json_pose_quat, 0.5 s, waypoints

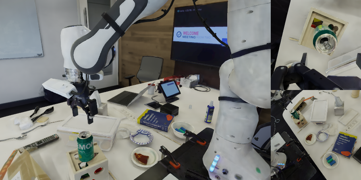R 428 340 320, 1 0 -100, 97 23 1, 88. Camera -111 556 653, 69 -63 -34, -67 -75 3
{"arm": {"position": [0.428, 0.340, 0.320], "rotation": [0.002, 0.619, 0.785, 0.002], "gripper": 0.088}}

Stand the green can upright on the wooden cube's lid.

{"arm": {"position": [0.425, 0.340, 0.326], "rotation": [0.000, 0.615, 0.788, -0.004]}}
